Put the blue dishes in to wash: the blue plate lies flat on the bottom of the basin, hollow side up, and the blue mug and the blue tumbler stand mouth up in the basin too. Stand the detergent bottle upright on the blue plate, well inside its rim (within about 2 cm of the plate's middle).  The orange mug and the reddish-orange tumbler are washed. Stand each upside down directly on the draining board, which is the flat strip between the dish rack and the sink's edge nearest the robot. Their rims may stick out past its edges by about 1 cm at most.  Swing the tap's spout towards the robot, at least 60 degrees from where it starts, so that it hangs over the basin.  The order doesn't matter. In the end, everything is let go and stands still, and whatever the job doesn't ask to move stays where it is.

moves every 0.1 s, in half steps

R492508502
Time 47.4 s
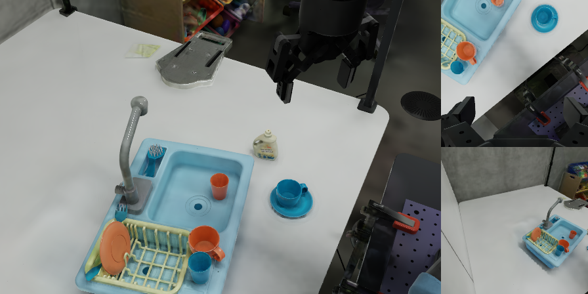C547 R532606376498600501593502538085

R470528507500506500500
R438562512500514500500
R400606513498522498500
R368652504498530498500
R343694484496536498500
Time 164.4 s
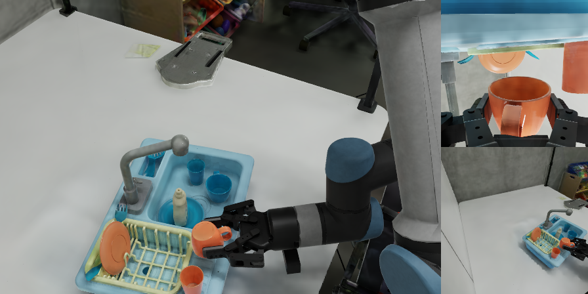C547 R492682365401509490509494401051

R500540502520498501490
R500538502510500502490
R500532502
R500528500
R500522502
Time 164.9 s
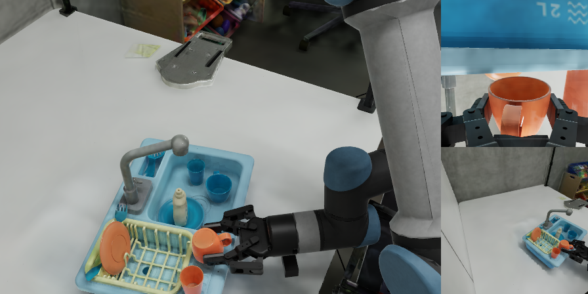C547 R492687365401509491509500400051

R498518502
R496512502
R494510502
R496506500
R496506500
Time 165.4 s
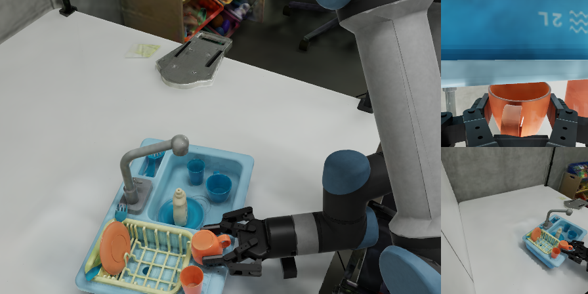C547 R491688366401508491509501400051

R498504500498500500514
R500504500498500500512
R500502500498500500512
R500502500500500498512
R500488500500500498511
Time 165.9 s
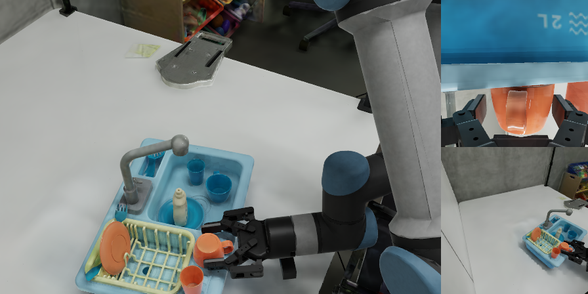C547 R491689366401508491509500400064

R500476500
R500464502
R500454502
R500450500
R500448500
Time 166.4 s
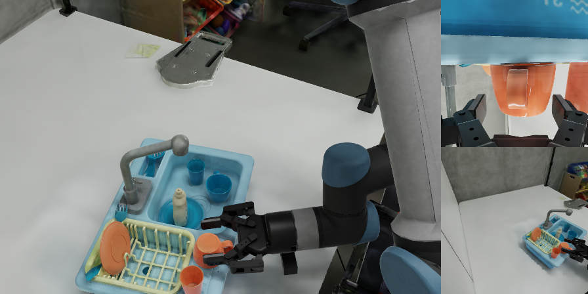C547 R491684366401509491509499400064

R500446500
R500448500502500502490
R502450498502500502490
R502462498500500502490
R502474498
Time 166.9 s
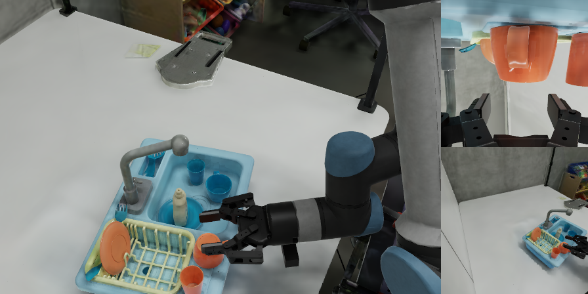C547 R491677366401509491509500400055

R502484498
R500490500
R500492500
R500494500
R502496500
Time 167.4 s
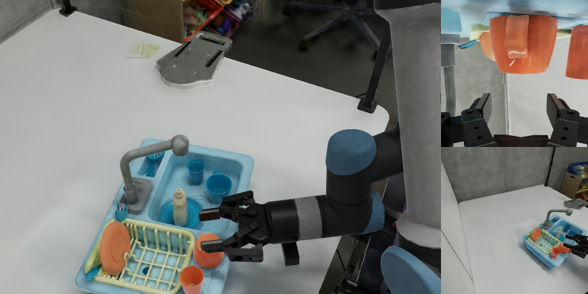C547 R491676366401508491509499400054

hold
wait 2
R496500500502500498500
R488498496500504496500
R476494491500510492500
R464490485500516488500
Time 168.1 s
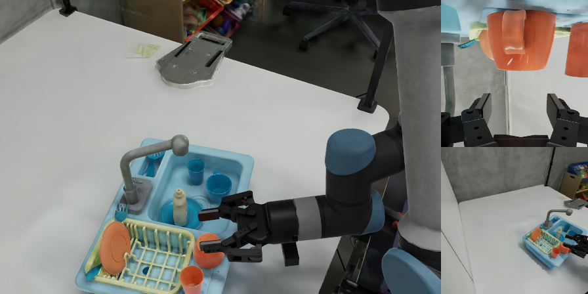C547 R490675365401510492508499400054

R455484477500524486500
R453478469500528486500
R457472463502530488500
R465468461502530490500
R475468465502526492500
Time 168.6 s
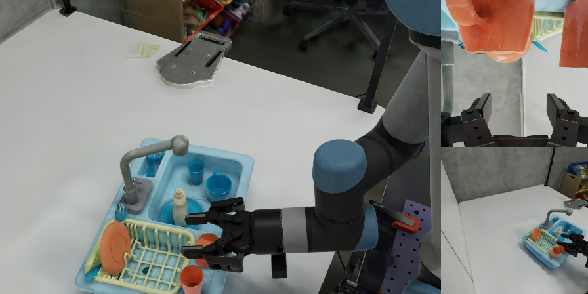C547 R484672361402517506494499400054

R485472470500520494500
R491480480500514496500
R494488488500508498500
R496494494
R496496498
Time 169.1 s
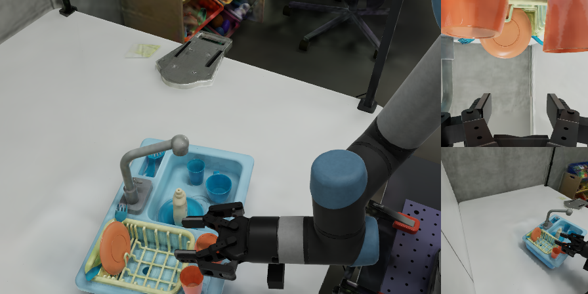C547 R483670358403519513487500401054

hold
hold
hold
R498502498
R498508492500506500500
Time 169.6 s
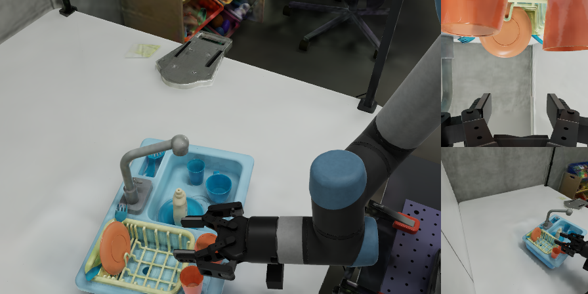C547 R482669358403519513486500401054

R498516484500512500500
R499524474500518498500
R503530464500524498500
R511534456500528500500
R519532451500532500500
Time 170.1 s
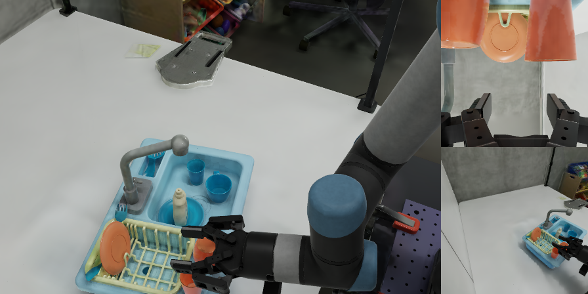C547 R482672354404519523477500403054

R525528451500530502500
R529524457500528502500
R527518465500522502500
R521514477500514502500
R514510488500508502500
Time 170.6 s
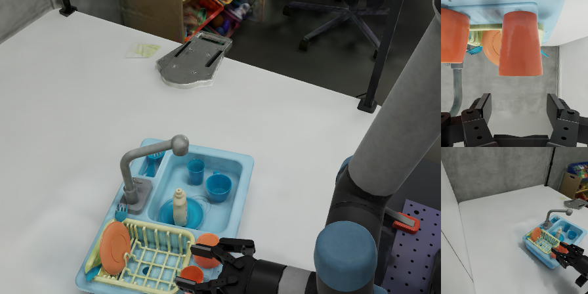C547 R485675348408518535464500407054

R508508494
R506506498
R504506498
R504506498
R504506498
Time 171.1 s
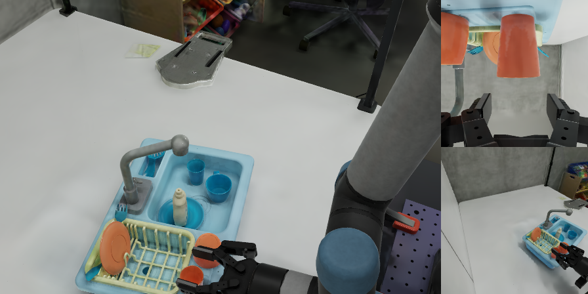C547 R486675347408517536463500407054

R504504500
hold
hold
hold
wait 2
R498510502500512500500
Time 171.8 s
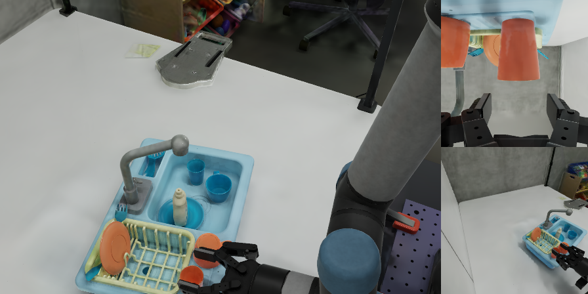C547 R486676347408517536463500407054

R496522504500522500500
R496526502500524500500
R496534502500520500500
R498538500500512500500
R498542498500506500500
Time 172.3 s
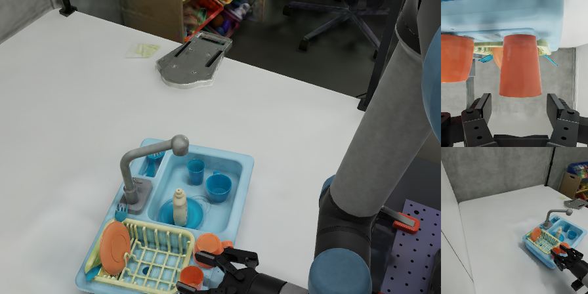C547 R486680348412518545455500411054

R498546498
R498544498
R498540498
R498536498
R498530498
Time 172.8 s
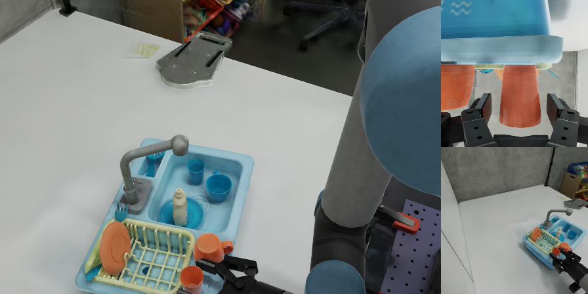C547 R486686348413518545454500411054

R498524498
R498518498
R498512498
R498508498500500500460
R498504498500500500460
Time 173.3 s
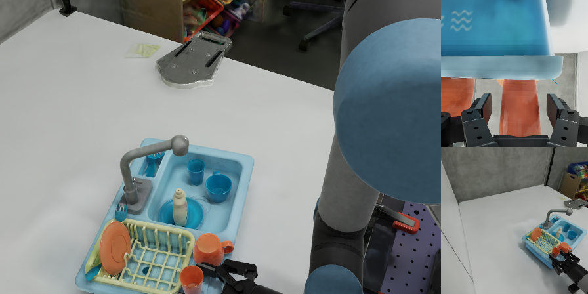C547 R486689348413518545454500411054

R498502498500500500460
hold
R500500498500500502460
R500500500500500500465
R500488500500500500465
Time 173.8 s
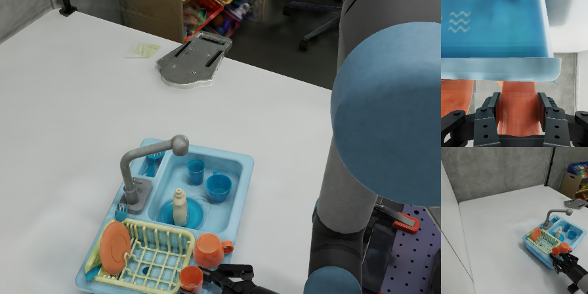C547 R486689348413518545454500411035

R500476500500500500465
R500474500
R500464502
R498458506
R498454508
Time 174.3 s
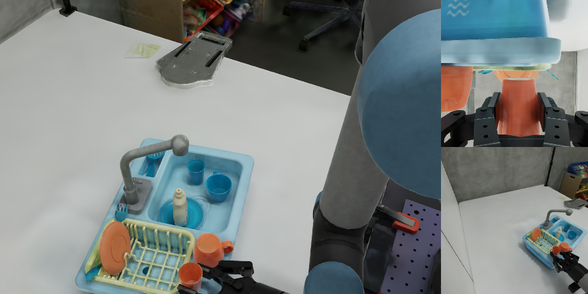C547 R486685348413518545454500411035

R496450510
R496458510
R498462508
R498464506
R500474504
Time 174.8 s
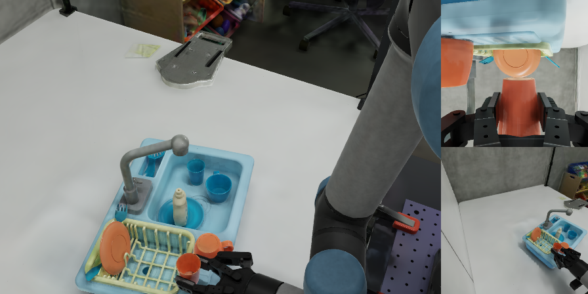C547 R485680349413518545454500411035

R500480502
R500488502
R502492502
R502494502
R502494502
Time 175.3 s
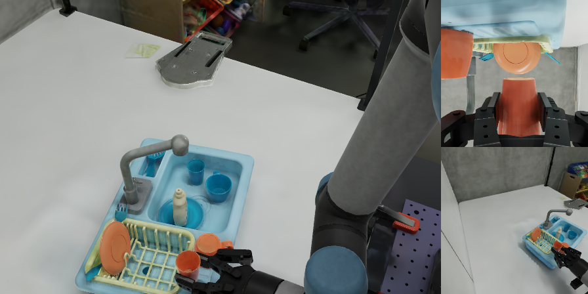C547 R485678349413518545454500411035

R500496502
hold
hold
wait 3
R500500500539492479490
R500500500579484460490
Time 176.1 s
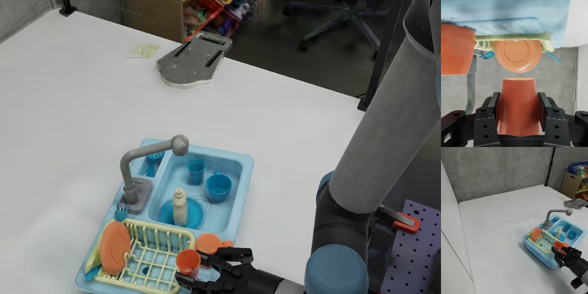C547 R485678349413518545455505411035

R500500500616478441490
R500500500640472428490
R500500500654470420490
R500502500660468417490
R502502500664468413490
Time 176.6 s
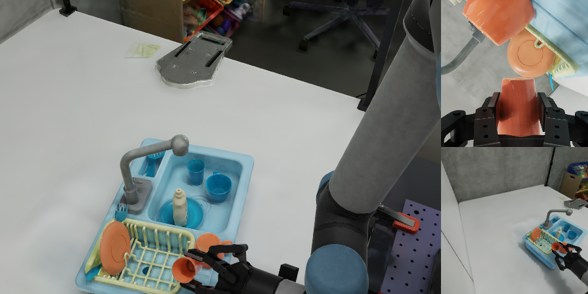C547 R485677349413517545480572434035

R500502500668466413490
R500502500672466411490
R500500500675466409490
R500500500681464407490
R500500500685464405490
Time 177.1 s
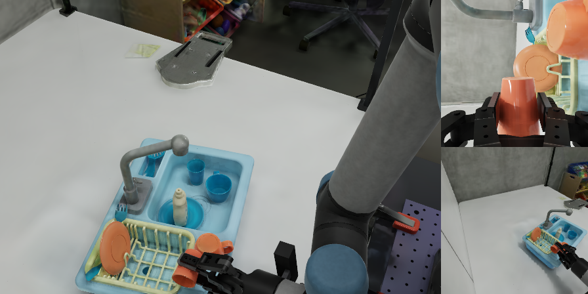C547 R485677349413517545521598503035

R500500500689462403490
R500502500693462400490
R502502500697462396490
R502502498701460394490
R500512498666468413490
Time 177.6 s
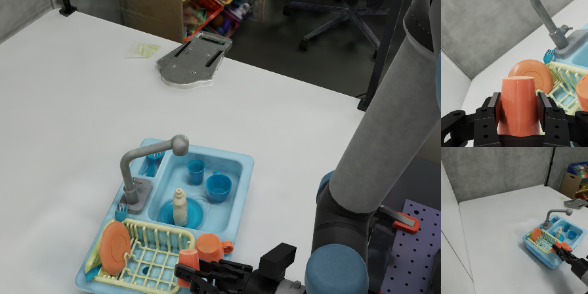C547 R485677349413517545546560566035

R500522498630474432490
R500528498595482449490
R498534498561488468490
R498534498534494483490
R498532498516496492490
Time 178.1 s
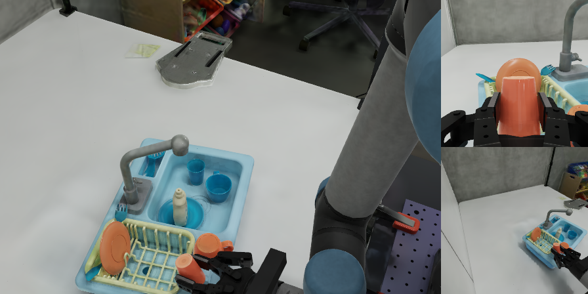C547 R485681349413517546547503588035

R498530498508498496490
R500528498
R500526498
R500524498
R500520498
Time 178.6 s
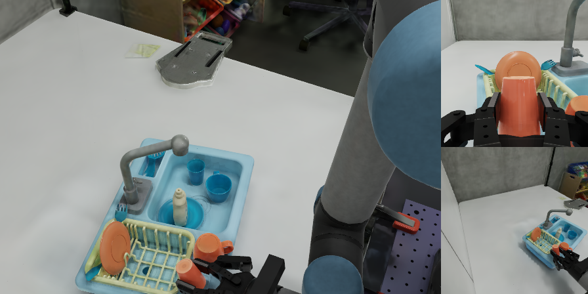C547 R485684349413517545546500589035

R498518498
R498518498
R498516498
R500514498
R500512498
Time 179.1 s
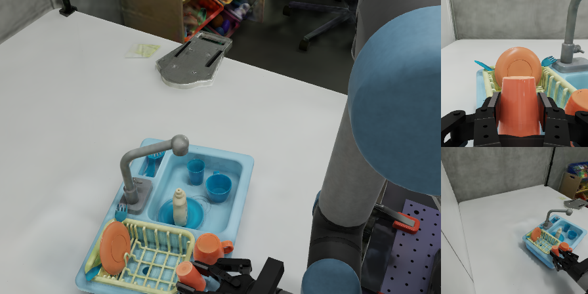C547 R485686349413517545546500589035

R500510498
R500508498
R500506498
R500504498
R500504498500500500514
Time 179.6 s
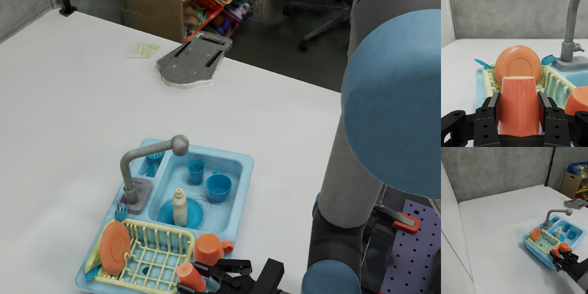C547 R485687349413517545546500589035

R498504498500500500514
R498502498500500500514
R500500500500500500514
R500490500500500500513
R500480500
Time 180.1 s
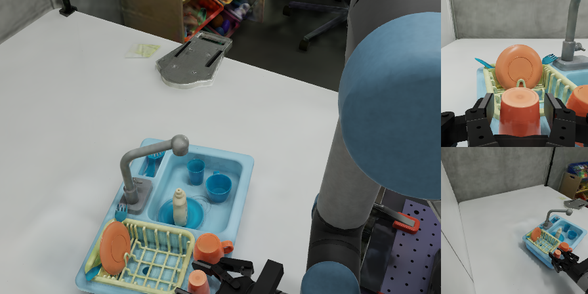C547 R485687349413517545546500589049

R500480500
R500482500
R502486500
R502490500
R502494500
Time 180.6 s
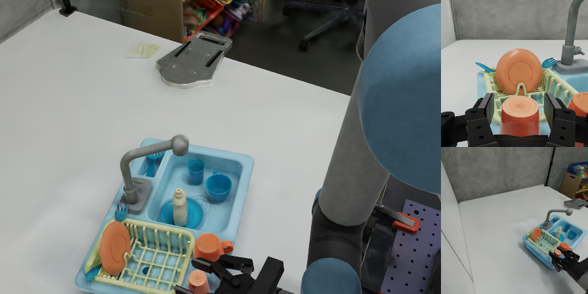C547 R485685349413517545546500589049

hold
hold
hold
R512482494
R543442475
R577408458
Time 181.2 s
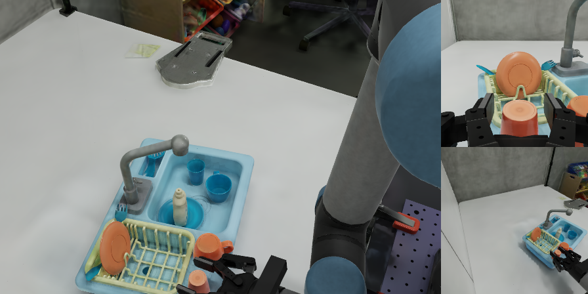C547 R487682348413517545546500589049

R589400453
R575422464
R551450477
R530474487
R514488494
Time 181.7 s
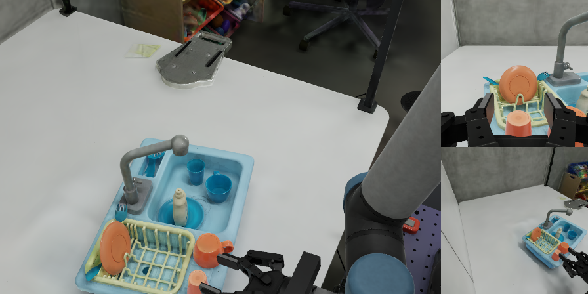C547 R496672343413517545546500589049

R506496496
hold
hold
hold
hold
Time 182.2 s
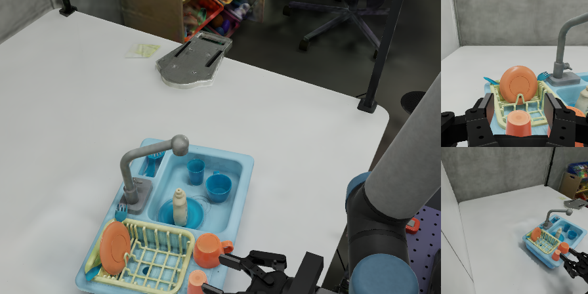C547 R497671343413517545546500589049

hold
hold
hold
hold
hold
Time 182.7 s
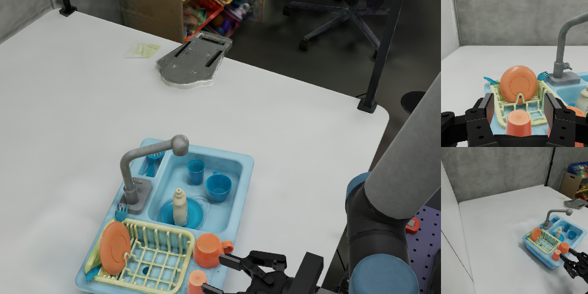C547 R497671343413517545546500589049

hold
hold
hold
hold
hold
